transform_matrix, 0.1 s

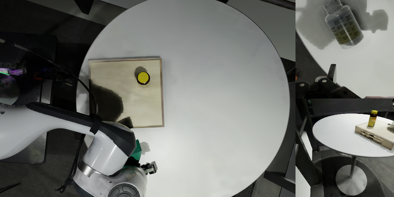R 637 -269 155, 1 -4 -100, 91 41 0, 88. Camera 666 -72 996, -1 7 -100, 100 7 0
matrix: -0.411 0.911 0.014 0.637 0.911 0.411 -0.038 -0.269 -0.040 -0.003 -0.999 0.155; gripper: 0.088

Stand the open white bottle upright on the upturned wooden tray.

matrix: -0.550 0.819 0.161 0.602 0.803 0.572 -0.167 -0.247 -0.229 0.038 -0.973 0.133
